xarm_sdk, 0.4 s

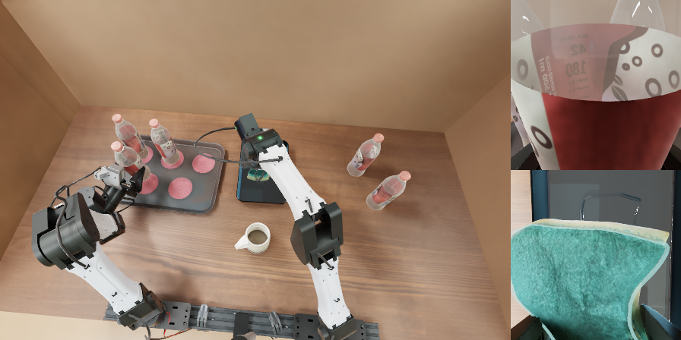R 466 -8 142, 36 0 -93, 2 -100 1, 54. L 423 408 118, 97 -24 -6, -25 -97 -6, 62. Camera 26 -20 895, 48 2 -88, 8 -100 2
right.set_servo_cartesian([465.8, -7.6, 141.5, 179.2, -20.9, 1.6])
right.set_gripper_position(463)
left.set_servo_cartesian([422.9, 408.3, 118.5, -132.5, -85.0, -61.7])
left.set_gripper_position(538)

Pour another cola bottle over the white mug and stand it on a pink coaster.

right.set_servo_cartesian([504.5, -25.0, 103.1, 180.0, -23.4, -7.5])
right.set_gripper_position(257)
left.set_servo_cartesian([413.6, 402.5, 84.5, -192.3, -83.1, -2.8])
left.set_gripper_position(425)
